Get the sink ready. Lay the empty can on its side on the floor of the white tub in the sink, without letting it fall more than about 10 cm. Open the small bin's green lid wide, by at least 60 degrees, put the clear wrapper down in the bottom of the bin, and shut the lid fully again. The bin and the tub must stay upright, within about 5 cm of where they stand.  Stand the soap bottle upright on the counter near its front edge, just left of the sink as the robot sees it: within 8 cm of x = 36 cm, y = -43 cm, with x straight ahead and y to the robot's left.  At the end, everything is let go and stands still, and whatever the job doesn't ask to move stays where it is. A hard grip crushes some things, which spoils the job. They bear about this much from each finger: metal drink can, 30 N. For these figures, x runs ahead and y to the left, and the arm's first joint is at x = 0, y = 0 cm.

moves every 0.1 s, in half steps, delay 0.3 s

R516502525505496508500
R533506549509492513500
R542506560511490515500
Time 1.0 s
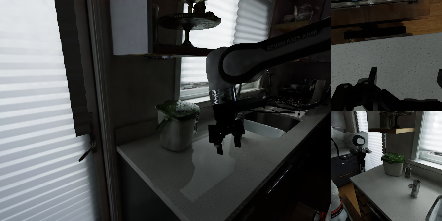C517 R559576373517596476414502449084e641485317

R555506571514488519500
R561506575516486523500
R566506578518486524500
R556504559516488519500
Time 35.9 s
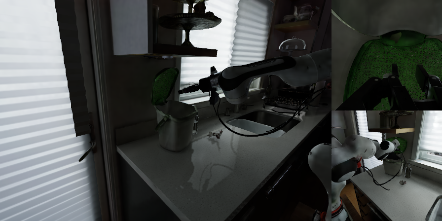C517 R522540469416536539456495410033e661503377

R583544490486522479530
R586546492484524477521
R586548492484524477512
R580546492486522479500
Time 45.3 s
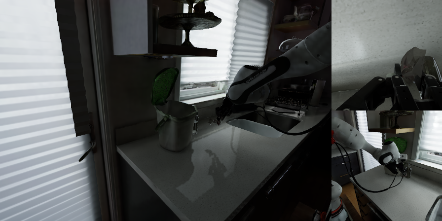C517 R584582480483588544407501463021e632485349

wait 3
R488464503504496504490
R478430504511492505490
R464388505515488509490
R458356506519486510490
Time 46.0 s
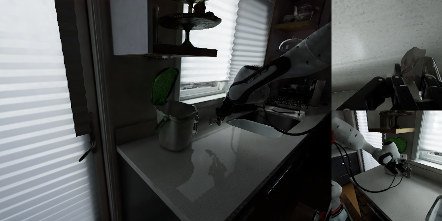C517 R583582479483588544407500463021e633485348

R454342506519484510490
R454342502519482510490
R437362492519472510490
R418384482519464510490
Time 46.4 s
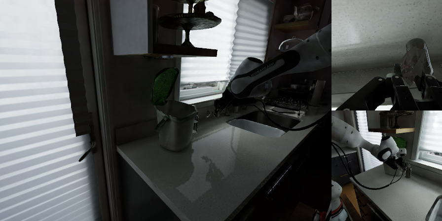C517 R578567480476583551409500457021e638484345

R403432469515460509490
R394468464511460509490
R400496467509462509490
R405516469509462509490
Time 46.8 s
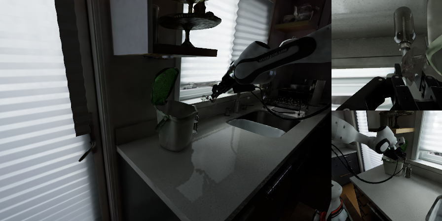C517 R569546479464574556416500446021e644485340

R408528467507464509490
R410532464507464507490
R433524472505472506490
R433528476504474504490
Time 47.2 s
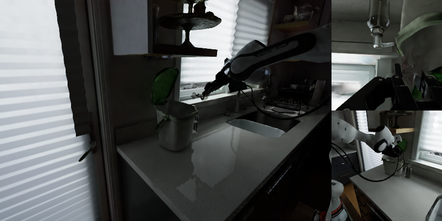C517 R554543474451570552427500432021e646485342

R429532477502474504490
R419540476502474502490
R420556487498482496490
R428568501495492488490
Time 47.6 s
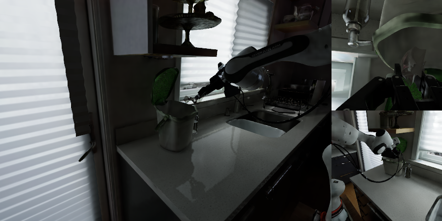C517 R544548469442568546437500422020e646486347

R439568516494498482490
R440568528494504476490
R441574532491506473490
R443564534493506473490
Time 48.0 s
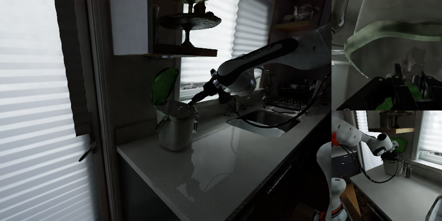C517 R534557464439569538444496417020e642486352

R443562536493506469490
R443566536491506465490
R454564528489504467490
R469566529484506463490
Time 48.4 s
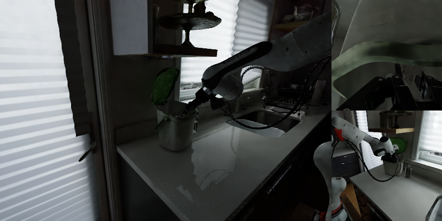C517 R528569465446577534442495419020e624486351

R476568526478510460490
R484568526472514456490
R486566525474514456490
R488552525480512464490
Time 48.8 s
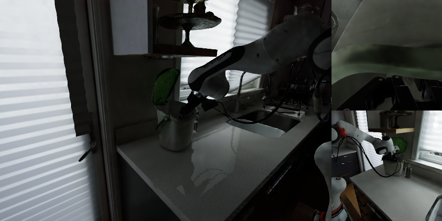C517 R524578466459587528440497420020e603490348

R486544525485514469490
R484534522486514475490
R484526520486514479490
R482520518488512483490
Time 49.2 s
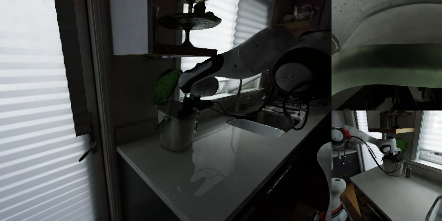C517 R525587468477596517434497425020e589498351

R479514514493508485490
R479514510493508487490
R479516508491508487490
R479516508491508487490
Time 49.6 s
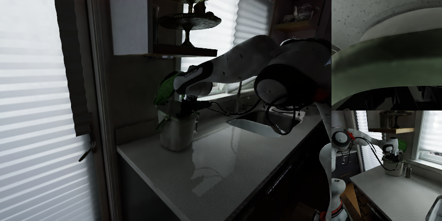C517 R526592470486598512427498431020e582504355

R481516508491508487490
R478512506495504490490
R476508502497502492490
R476506498497498494525
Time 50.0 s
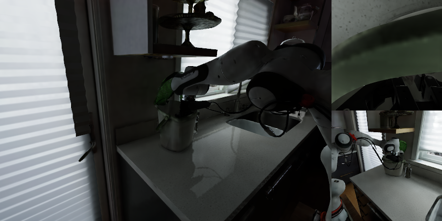C517 R527594472491599508423498436020e579508357

R476504496498498496525
R476502496498496496525
R476502496498496496517
R478502498500498496508
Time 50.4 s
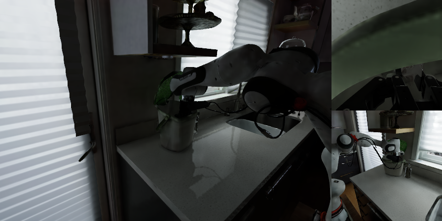C517 R527595473494600507422499438025e578510359

R484502500
R492502501
hold
hold
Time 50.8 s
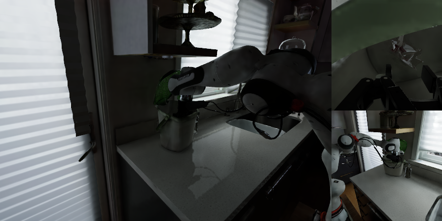C517 R525595472495600506422500437046e577511360

R504496500
R502496498
R502498496
R502498496
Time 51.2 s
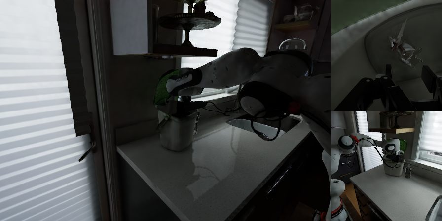C517 R524596472496600506422501437046e576512360

R502498496
R502498496
R502498496
R502498496
R502498496
R502498496
R502498496
R502498496
R502500496
R502500496
R502502496
R500502496
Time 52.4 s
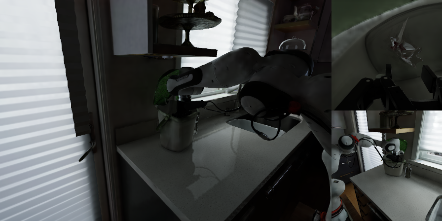C517 R524595473496600506422501437046e576512360

R498502496
hold
hold
hold
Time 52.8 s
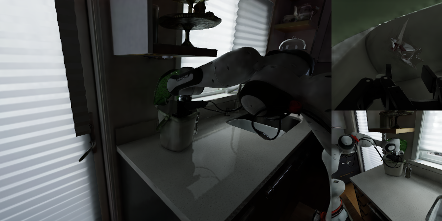C517 R524595472496600506422500437046e576512360

hold
hold
hold
R498490498505492506500
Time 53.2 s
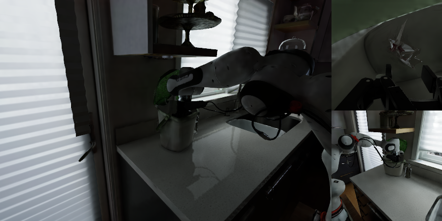C517 R524595472496600506422500437046e577511359

R493480493511484511500
R489464487520474518500
R488454481525468526500
R494444478527470532500
R500438478529474535500
R506434481530480539500
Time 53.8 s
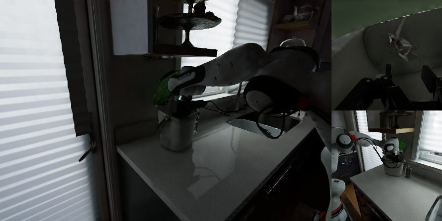C517 R522592472490599512427501431046e579508357

R508432481530484543500
R520420480528484546500
R532406479528486546500
R554384477524484546500
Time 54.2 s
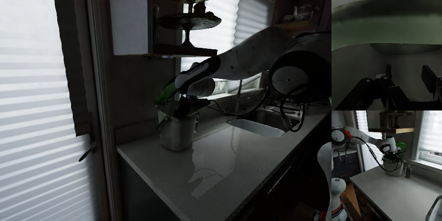C517 R520583471473593526436503423046e590498350

R570368473522484546500
R569356467524486546538
R562350460523488550538
R519374448522500544535
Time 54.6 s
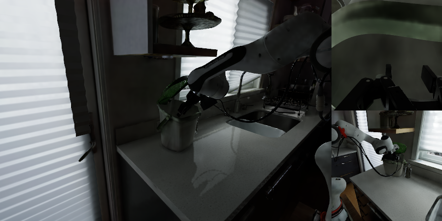C517 R524571469455581538441504420046e610489349

R483400445522512536527
R457432450521522526518
R442458461520528518510
R448476479515530513500
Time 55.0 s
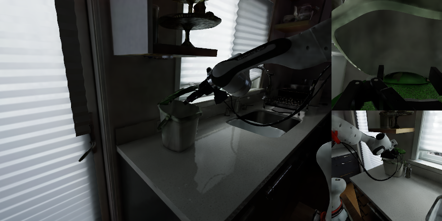C517 R529551463437565544444502417070e639485350

R466498503511528507500
R480506522508526503500
R485512530506524503500
R493512535504520504500
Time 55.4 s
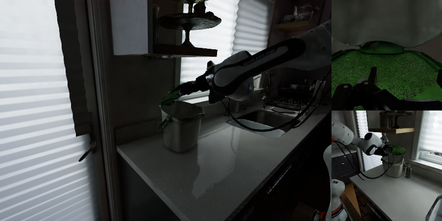C517 R519540451434552554437502422084e639484342

R491508531503518506500
R491508529501518506500
R493510531501518506500
R476502520503524510500
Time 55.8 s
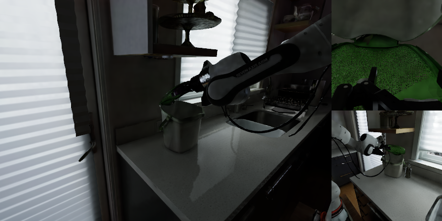C517 R514539448437547561432504427084e629483335

R461490510505530516500
R467486513504526516500e403524447
R454476502506532518500e382540419
R447470495508536519500e361560393
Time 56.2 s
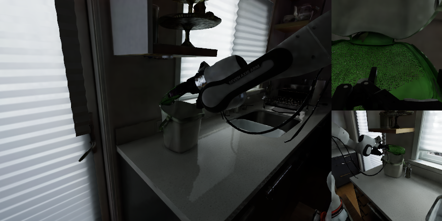C517 R510539445439544566429506430084e621484329

R443464491510540521500e349586372
R464468503509534515500
R462464528509534513500
R457454552509532515500
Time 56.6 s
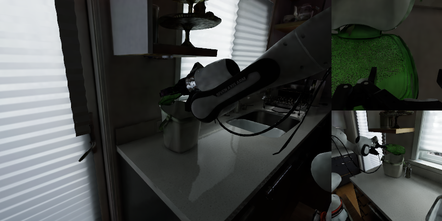C517 R500537440442537572423504436084e608489319

R463448558507526515500
R467448571505520516500
R471452575501514514500
R473452579499510514500
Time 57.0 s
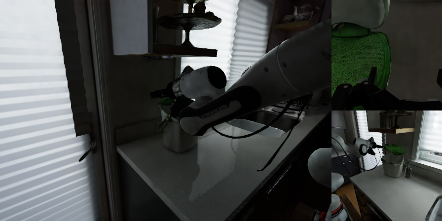C517 R492538438450532580416505446084e592499306

R479448570498508516500
R480446564498506516500
R479444556498506516500
R479444550498504516500
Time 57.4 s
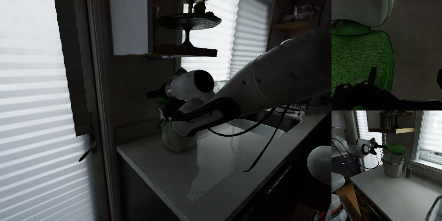C517 R489539444454530584414507450084e583505307

R480444548498504516500
R482444548497504514500
R484442548497504514500
R484442548497504514500
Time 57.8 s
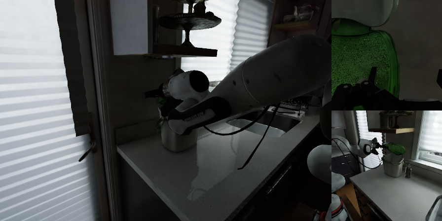C517 R487539448454530584413507450084e580506310

R488440543497504514500
R490440539497504514500
R493438533497504514500
R495438531498504516500
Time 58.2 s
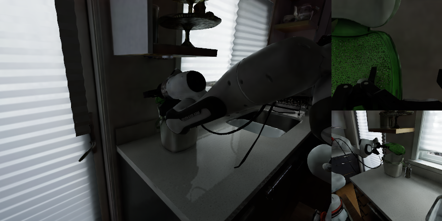C517 R485540451454530584413507451084e579506313

R495438529498504516500
R495440529498504516500
R496446524499502512500
R496458516499500510500
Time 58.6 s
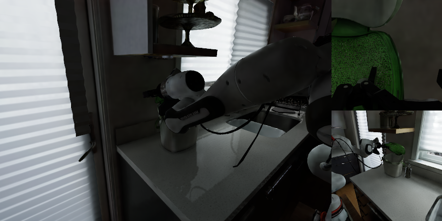C517 R485540452455530584413506451084e578507314

R499474506497500506500
R500490498
R499500494
R501504494
